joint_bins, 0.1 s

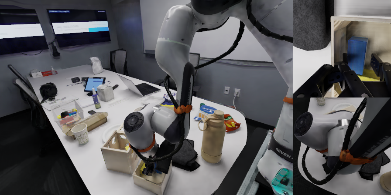R joints 4 40 26 -130 -73 143 71, 389 220 34, 12 -29 -95, -36 88 -32, 43. Camera 32 516 603, 71 -57 -42, -66 -75 -10

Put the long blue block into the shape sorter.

125 128 128 127 128 133 125 126
